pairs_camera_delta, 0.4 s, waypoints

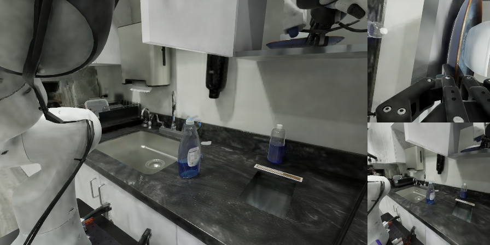R 371 -239 530, 30 18 94, 14 -98 15, 9. Camera 558, 1 -96 -27

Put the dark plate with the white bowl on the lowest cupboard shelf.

position x=+1 y=+4 z=-1 rotation rx=-0.4 ry=-0.2 rz=+0.2 grip=-9
